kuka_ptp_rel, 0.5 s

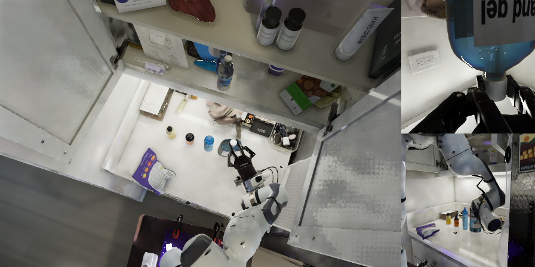R joints -42 8 9 -141 110 99 -153, 575 -92 223, 82 57 6, -57 82 0, 30. Camera 224 -11 1433, 29 6 -95, 19 -98 0

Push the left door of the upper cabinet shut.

PTP_REL {A1 -0.01, A2 0.39, A3 -0.10, A4 0.45, A5 -0.67, A6 0.14, A7 -0.07}
GRIP(87.1)
